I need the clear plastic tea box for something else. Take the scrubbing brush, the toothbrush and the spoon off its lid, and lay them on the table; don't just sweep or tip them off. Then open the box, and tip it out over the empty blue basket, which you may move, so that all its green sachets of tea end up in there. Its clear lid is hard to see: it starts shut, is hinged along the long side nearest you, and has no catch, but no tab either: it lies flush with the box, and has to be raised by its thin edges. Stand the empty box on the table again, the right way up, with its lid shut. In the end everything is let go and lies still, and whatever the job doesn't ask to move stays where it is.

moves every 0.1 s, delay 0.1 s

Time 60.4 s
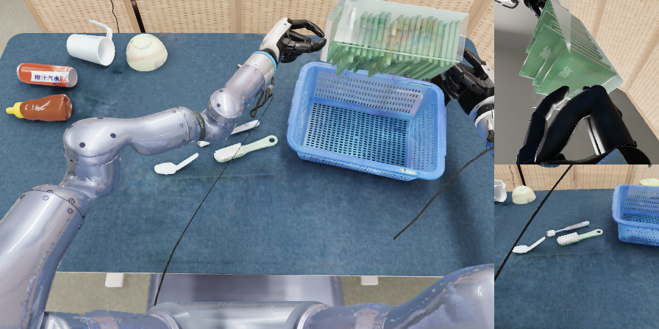C562 R601635386444432547546521586017e608625262 L538634396593466511494517598018e448603310

R489488498512497498500 L507499491510502499500
R489488498512497498500 L507498491509503499500
R489489498512498498500 L507498491509503500500e506505496
R489489497512498498500 L507497491510502500500
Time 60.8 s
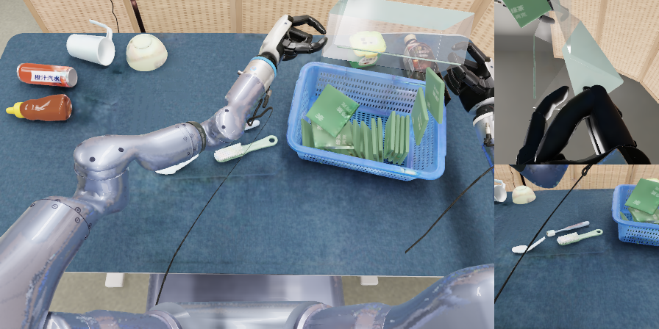C562 R601632385442427536546507588017e603630266 L538631395592462506495503600018e450609308

R490490497511497498500 L508497490511502501500
R490489497511497497500 L509498490510502500500
R490492498507498498500 L508500492505502501500
R490495499503498499500 L508503492502503502500
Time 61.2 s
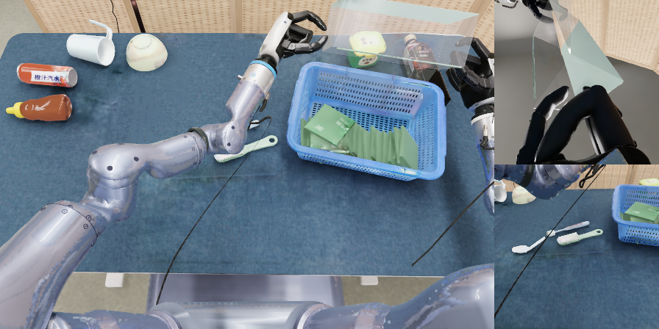C562 R600629384441424526546494588017e599632271 L538629394591460501494490599018e453611306

R490497500501497499500 L508502493500503501500
R490498500501497498500 L508503493500502502500
R490498500501498498500 L508502493
R489498500501498498500 L508501494
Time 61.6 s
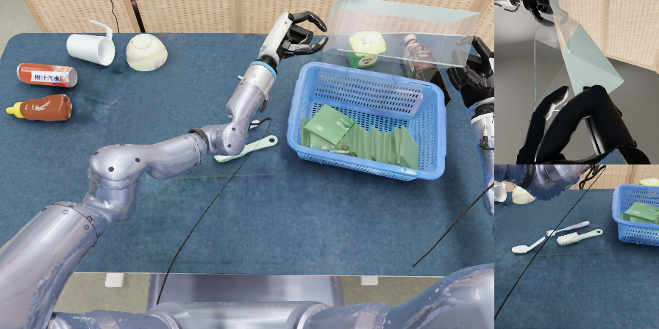C562 R601629384441423525546494588017e598633271 L538629394592460501494489599018e453611306

R489498500501497498500 L508501494
R490499500501497498500 L508501493500503501500
R490499500501498498500 L508502493500503501500
R490498500501498498500 L508502493500503501500
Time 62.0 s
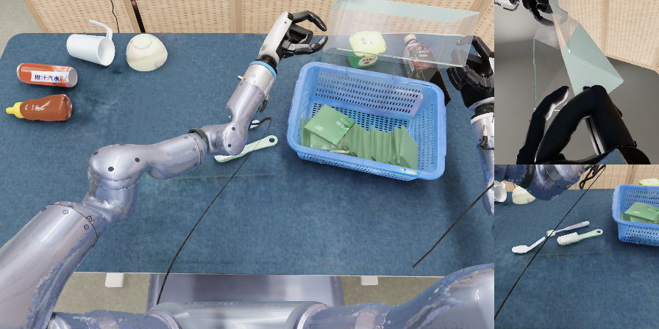C562 R601629384441423525546493588017e598633272 L538629394592460501494489599018e453611306

R490498500501497498500 L508502493500503501500
R490499499501497498500 L509503493500503501500
R490498500500498498500 L508503493
R490499500 L508503493
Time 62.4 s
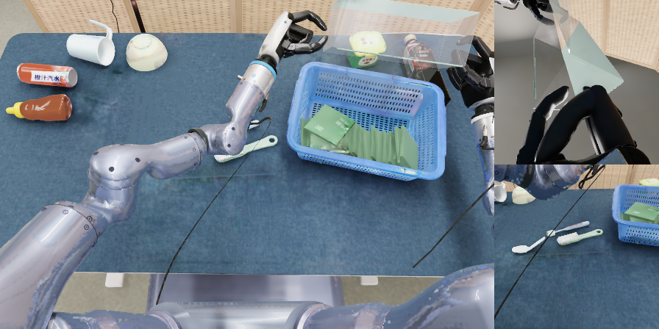C562 R600629384441423525546493588017e598633272 L538629394591459501494489599018e453611306

R490499500501497498500 L508503493
R490500500501497498500 L508502493
R490499500501498498500 L508502493
R490498500 L508502493
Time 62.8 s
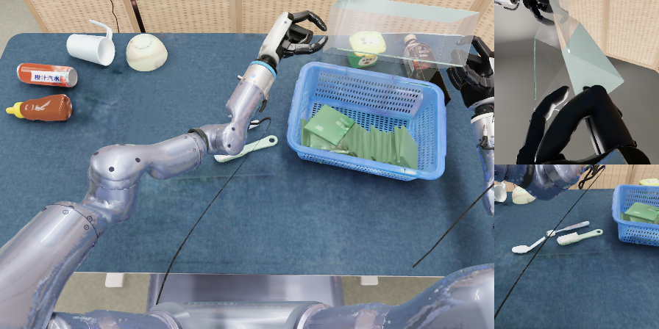C562 R600629384441423525546493588017e598633272 L538629394591460501494489599018e453611306

R490498500 L508502493
R490499500 L508502493
R490499499 L508502493
R490493497493497500500 L507496490493502503500
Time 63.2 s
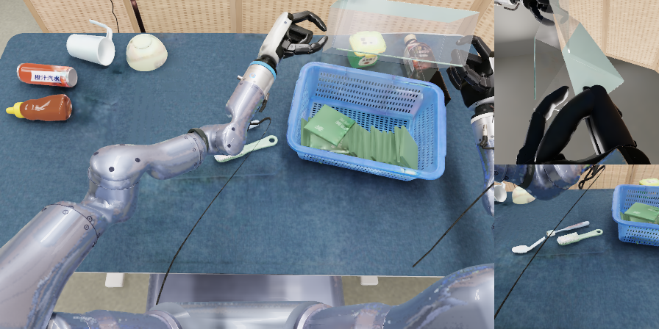C562 R600629384441423525547493588017e599632270 L538629394591460501494489599018e452611306

R489488494487497501500 L506491487486502504500
R489489491484498499500 L505482484482504499500
R489495491482498499500 L505484483482504499500
R488496490482498500500 L504487483482503501500
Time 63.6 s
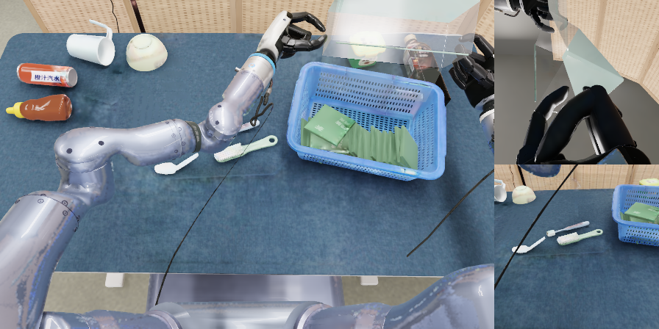C562 R599624382444426538545511588017e607626259 L537627392593466509493508599018e443605310

R487497490482498500500 L503490483482503502500
R486499490481498501500 L503492483482503502500
R485500490482498501500 L502493483483503502500
R484501488482497501500 L501494482483503502500
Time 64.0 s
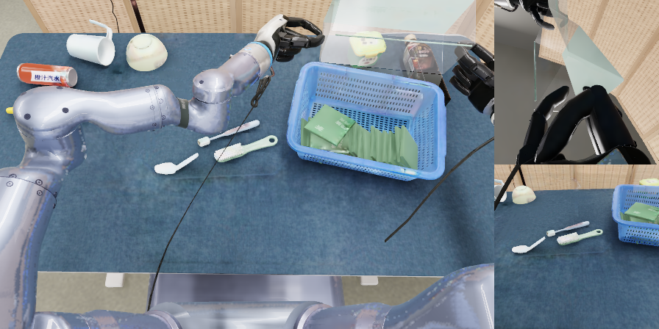C562 R597624379447437557544537582017e617606253 L535625388594472518492534594018e439589314

R483501488482497501500 L500495482482503501500
R480500487482496501500 L496495480482502501500
R476501485482496502500 L493495479482501501500e495468497
R473501483482495502500 L489497476482500501500e493474496
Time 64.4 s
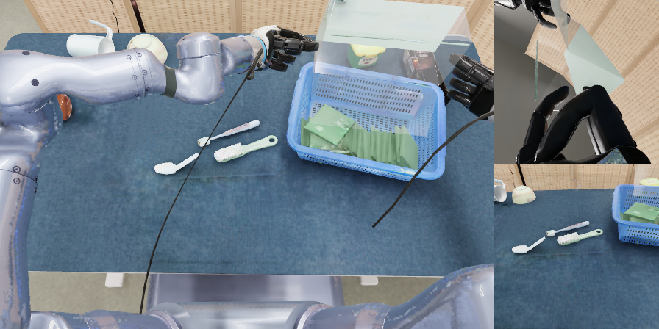C562 R594626374449453572542559569017e619578257 L531626381595482523491558581018e437576314

R470500482483494502500 L487498475482499501500
R472497485487494502500 L489498478486499500500
R475497488491494501500 L492498482490498499500
R475499489492494501500 L492499483491499500500
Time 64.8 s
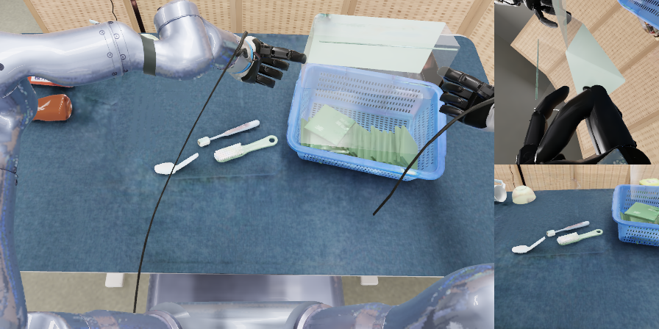C562 R587628367449469580539575554017e607552267 L524627373595490529487574566018e433568313

R475500488492494502500 L492499483490500500500
R470501484489493502500 L487500478488499500500
R465503480486492502500 L483501473486497500500
R469502483490491500500 L486501479489498500500
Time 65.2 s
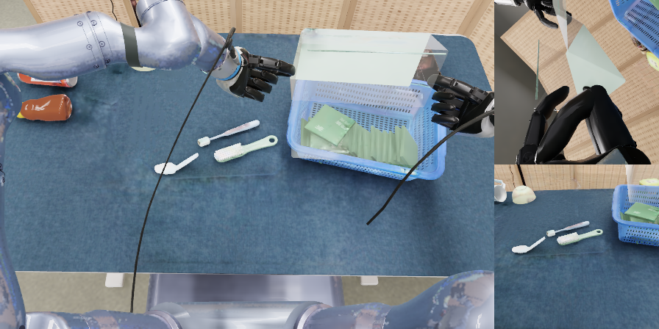C562 R581629362448480583535583542017e598543272 L518628366594497533484584553018e429567312

R469503482490491500500 L487501479489499499500
R467505479486493502500 L485501474487498499500
R468504481488492501500 L486501476488498499500
R468506481488492501500 L486501477488498499500
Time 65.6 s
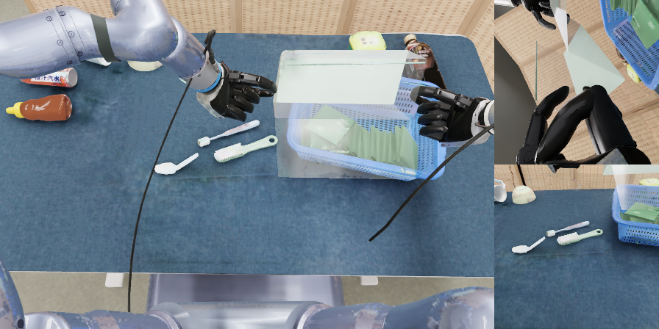C562 R573630356444493583533590530017e590537275 L510631357593505538481591537018e423565310

R466509478486493502500 L484503474487498498500
R469508480488493501500 L487502477489498498500e485506497
R470509480487493501500 L487503478489498498500
R468511479485493501500 L486504475487498498500
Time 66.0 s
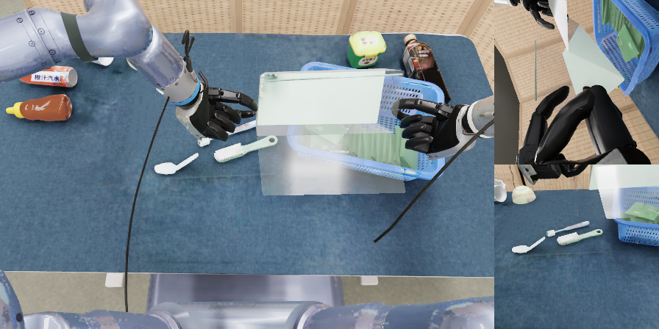C562 R565634350440506580531594516017e584535278 L501634349591512540479596520018e417566309

R470510480487493502500 L488504477488498498500
R470510480488494502500 L488504478488498497500
R468512479486495501500 L486506476487498496500
R470510481487494501500 L488506479489498497500
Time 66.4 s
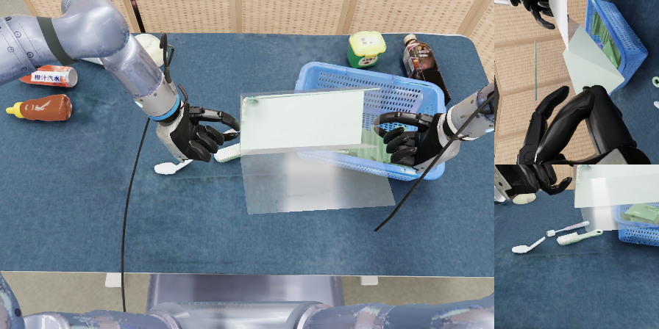C562 R556638343436520574531595501017e579536283 L493638339589519541478598501018e411569307

R471511481487494501500 L488506479489497497500
R468514479486495501500 L486508477487497496500
R469512481487495502500e489509518 L487508480488497497500
R469512483487495502500e489511519 L487510481488497497500
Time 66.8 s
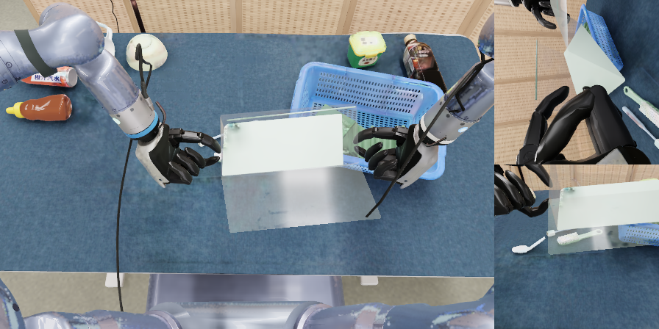C562 R548644337433534567532593485017e572538291 L485643331587526541479596484018e405573304

R468515481486495501500 L486511479487497496500
R469514481487495501500 L487512480488497496500
R469514482487495502500 L487513481488496496500e488521492
R467515482486496502500 L486514480486496496500
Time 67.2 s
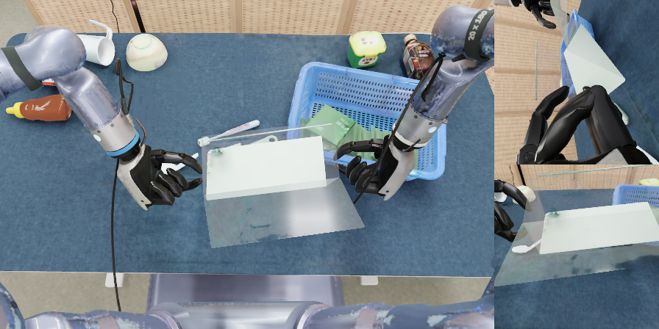C562 R539650331431546556535589471017e566544299 L477649323586531540482593467018e400578301

R469515482487497501500 L487513481488497496500
R470516482488497501500 L488514482488497496500
R469518482487497501500 L488517481487497495500
R471517483487497502500 L489517482488496496500
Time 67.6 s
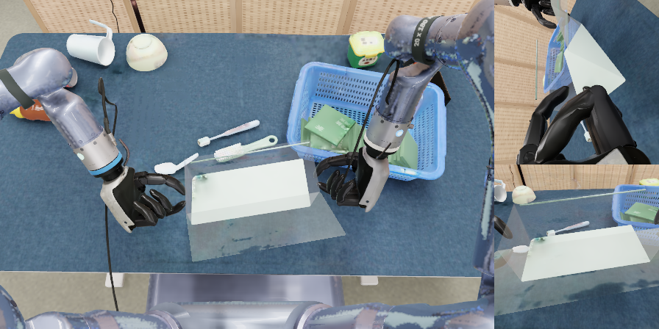C562 R531658325431556545539582457017e559552306 L469656315586536537486586450018e397586298

R474520483488498502500 L492519483488497496500
R476524481487499501500 L494523484488498495500
R479521484489499501500 L496520487490498496500
R481523484490499502500 L499523489492498497500
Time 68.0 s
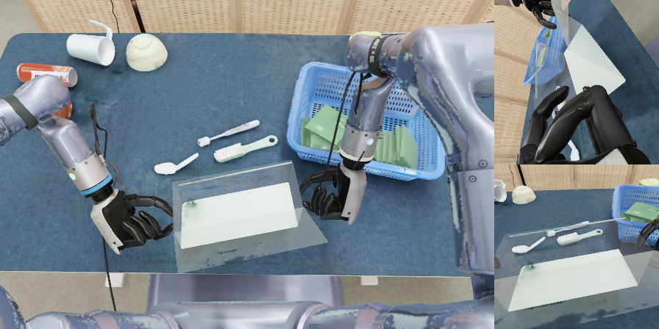C562 R525668319431565533542573446017e553565313 L463666308586539533490577437018e397595296

R483527485491500502500 L501527490492499497500
R486518488493501502500 L503518493494499497500
R488514492496501503500 L505514497497499498500
R488516495497501503500 L505517499498499497500
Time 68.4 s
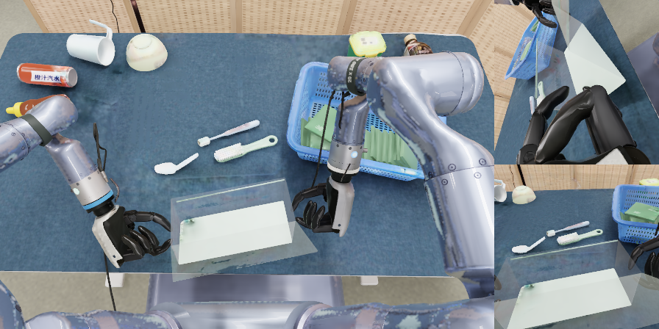C562 R523677315432569526544567440017e550577316 L461675304586541531492571430018e400603297

R488511496498501503500 L506511499
R489506497499501503500 L507507500
R489507499499501504500 L507507501
R489508498499501504500 L507508501
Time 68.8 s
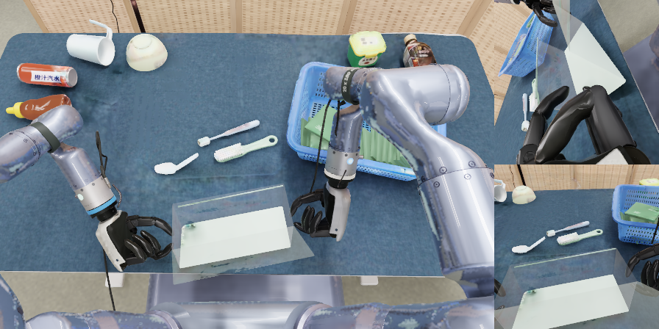C562 R523683314432569525544566439017e549582317 L461681303586541530492569428018e403607297

R489507498499501503500 L507506502
R489503499499501503500 L507502502
R489499499499501503500 L507499501
R494498499500501503500 L503498501
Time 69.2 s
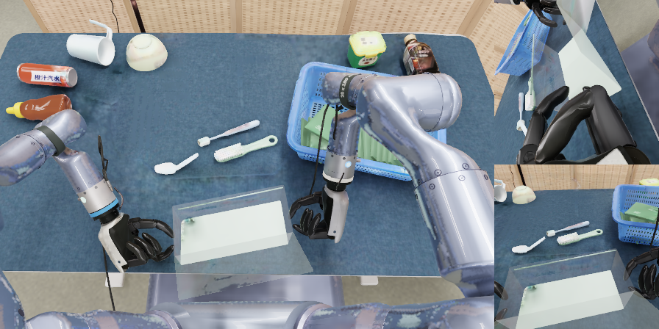C562 R523686314432569525544565438017e550585317 L461684303586541530492569428018e405609298

R497498499500501503500 L499498501
R498498500500501503500 L499498501
R501498501 L497498499
R504499501 L495498498
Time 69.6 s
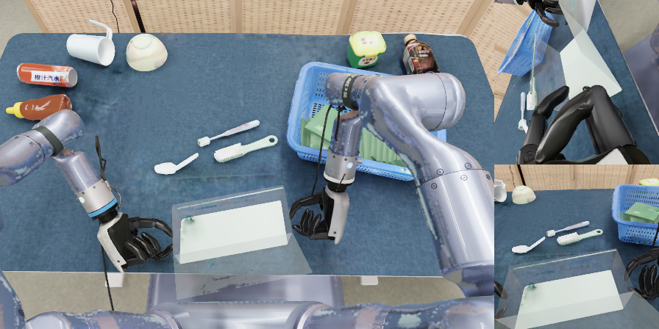C562 R522685314431567525542566438017e550585317 L460683304587539531494570429018e405609297

R503500500 L495499499
R505500501 L494499500
R507500501 L492500499
R507500501 L493500499
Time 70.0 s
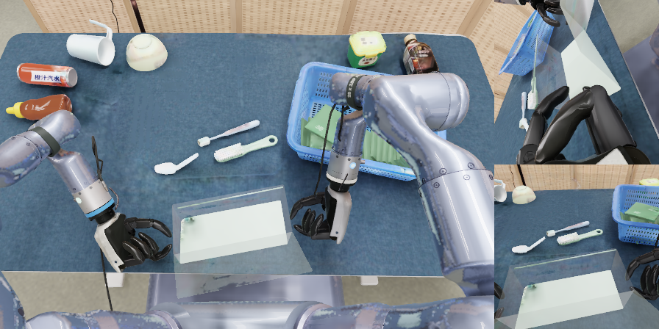C562 R524685314430567525541567438017e552585317 L459683303587538531494570429018e405609297

R504499501 L496500499
R502499500 L498499499
L498499499
hold
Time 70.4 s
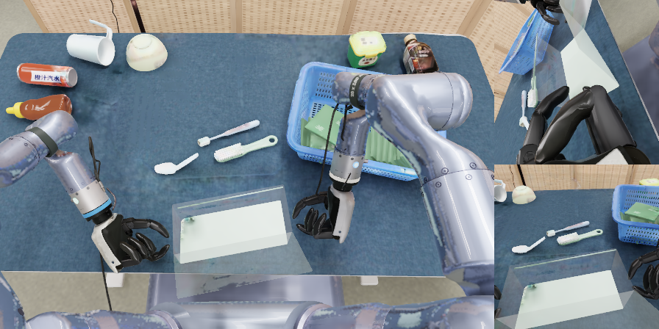C562 R525685314430567526541567438017e553584317 L458683303587539531494570429018e404609297

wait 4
R504492492502502507513 L498492505499493503513
R507483484505504515513 L496485510497485505513
R509479483506506517519 L494481513498482505522
R507479486507506517516 L494481513498482505519
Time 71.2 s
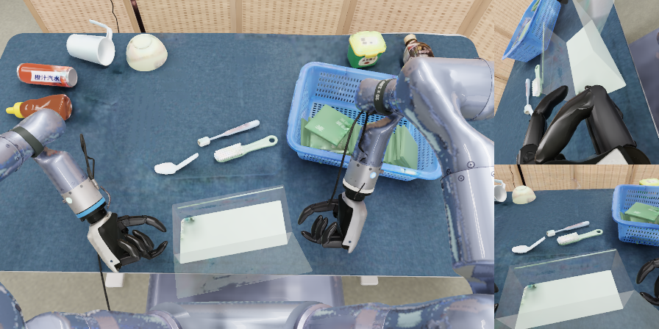C562 R527681309422556529530574440024e561578316 L456679305579545541501567426026e398605293

R507480485507506517522 L494480513498483505525
R507480484507506517517 L494481514498482506518
R508480484506507517522 L494481514498482506525
R508479484506507517517 L494480513498483505519
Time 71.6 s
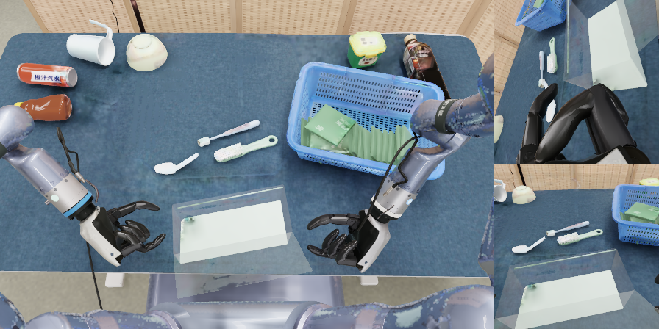C562 R530672301413531538507584447049e580572310 L454672311562554558515564425055e388597286

R508480484506506517522 L494481513498483505524
R508480484505506517516 L495481514498482506519
R508480483505506518521 L499485512498485505517
R508479482505506518517 L504488510499489503512e495492491
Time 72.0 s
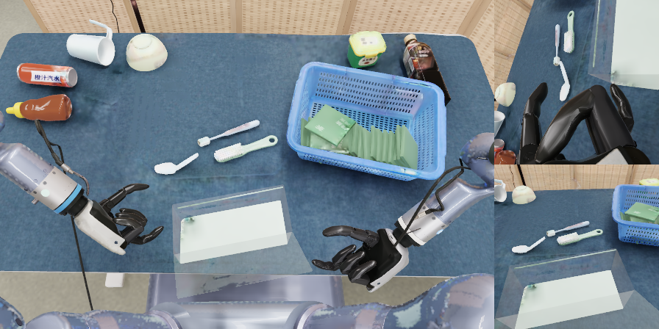C562 R534664294411504545481588455074e596573301 L452664316540561568529562427083e383589280

R501484487503505513515 L509496506500495501507e499502497
R493487491502504509509 L514501504
R485488498501502505505 L511506502
R483490502 L508507501
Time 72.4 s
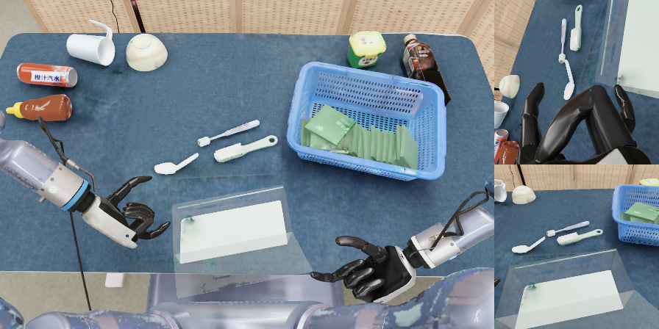C562 R534657288414487549464585460089e604576294 L455663318535562570533562429089e382588279

R486482510504499501500e498486498 L503508501
R492475514506498502500e498480495 L502507501
R495473521509497502500 L501504501
R494473524509496502500
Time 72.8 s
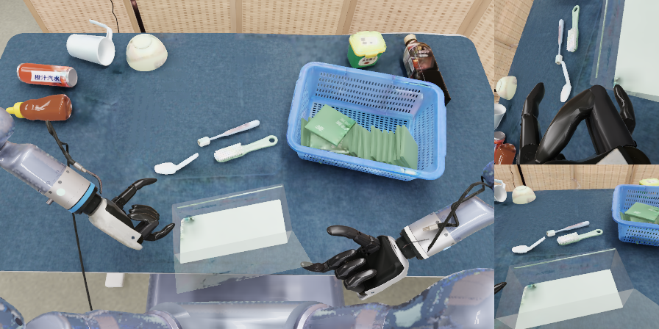C562 R529650292414483547463586465089e604571293 L456666318535562570533562429089e383590279

R495482518506497502500
R496489515509497502500
R496489517513495503500
R496491519517494503500
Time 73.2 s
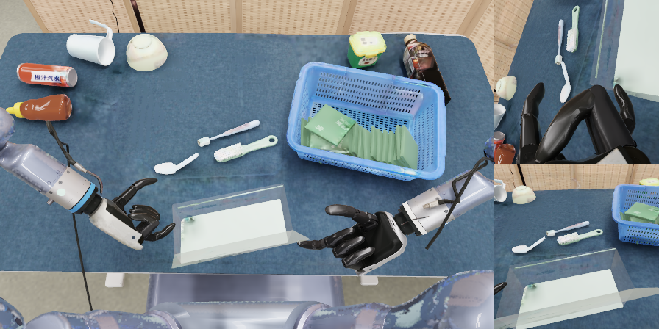C562 R528643299412475540462589474089e602567293 L457666318535562570533562429089e383590279

R496494516518493504500
R497498513518493503500
R498500510517493502500
R498501508517493502500
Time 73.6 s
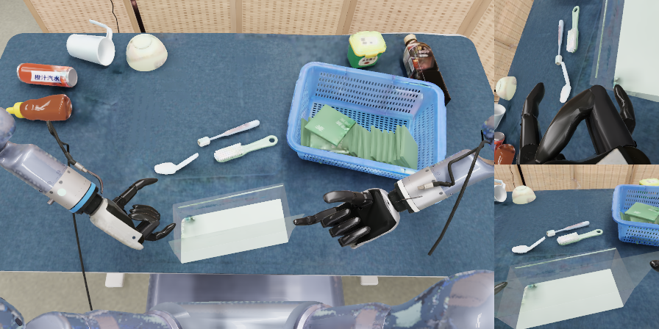C562 R527641304410462522460591493089e602567293 L457666318535562570533562429089e383590280

R497502509517493502500
R497503509517494501500
R497504510518494501500
R498505510518493500500
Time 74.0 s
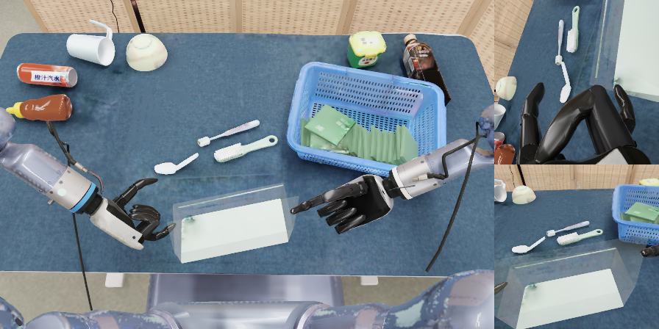C562 R526642307410457502458590512089e602568293 L457666318535562570533562429089e383590280

R497506510518493500500
R496508509518494500500
R496510510517494500500
R496511509517494499500 L495497498
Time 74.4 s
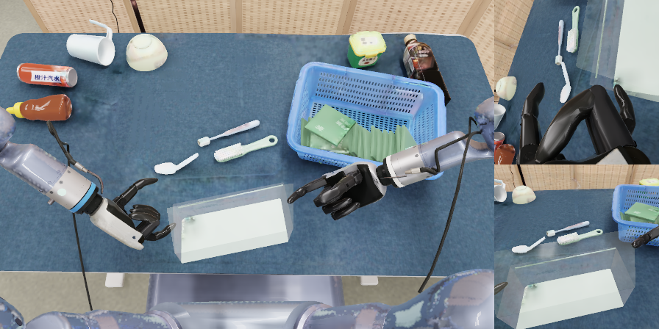C562 R525645311410459482456584531089e603569293 L457666318535562570533562429089e383590279

R496512509518494499500 L490494496
R495514508517494499500 L484492491
R495516508516495499500 L484491487
R496515507514496498500 L483489483
